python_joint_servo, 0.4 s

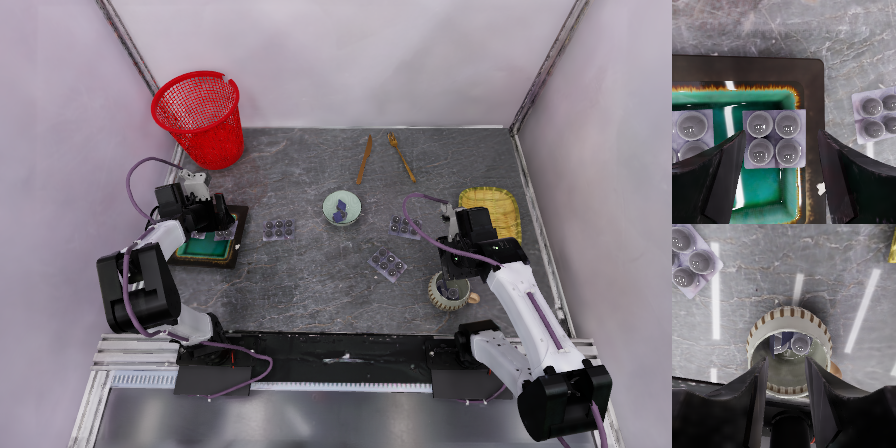R joints 10 53 42 -55 0 0, 178 -269 111, 41 8 -91, 19 -98 0, 33. L joints 17 86 42 -5 23 8, 351 344 65, 69 -21 -69, -8 -97 22, 62. Camera -170 -23 956, 49 4 -87, 2 -100 -4
right.servo_j([0.174, 0.921, 0.736, -0.959, -0.007, -0.005])
right.gripper.move(0.033)
left.servo_j([0.297, 1.493, 0.737, -0.094, 0.405, 0.136])
left.gripper.move(0.062)

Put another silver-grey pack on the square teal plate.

right.servo_j([0.404, 1.318, 1.115, -0.998, -0.083, 0.358])
left.servo_j([0.134, 1.563, 0.976, -0.481, 0.578, 0.677])
